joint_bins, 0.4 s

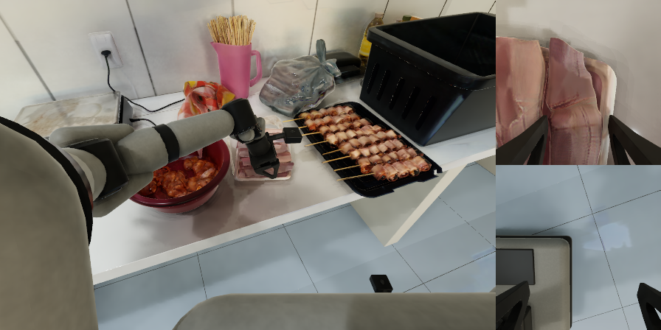R joints 47 31 9 -119 17 49 -1, 236 -282 -252, 29 -1 -96, 0 -100 1, 89. L joints -48 23 -57 -85 6 44 -52, 548 0 35, 5 -38 -93, -99 -13 0, 51. Torso joints 687. Base. Camera 66 60 541, 70 1 -71, 0 -100 -1

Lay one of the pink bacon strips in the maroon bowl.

128 128 128 128 128 128 128 253 128 128 128 128 128 128 129 110 128 128 128 128
